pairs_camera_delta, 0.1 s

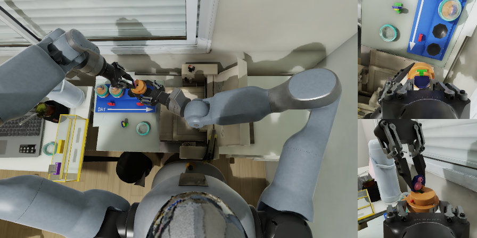R -170 -132 856, -81 -38 45, 52 -81 26, 64. L -185 -141 812, 42 16 89, -22 -93 28, 31. Camera 1002, -5 -22 -97

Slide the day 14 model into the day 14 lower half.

R: position x=+0 y=+0 z=+0 grip=-41 | L: position x=+5 y=+0 z=+1 rotation rx=-0.1 ry=+0.0 rz=+0.0 grip=-31
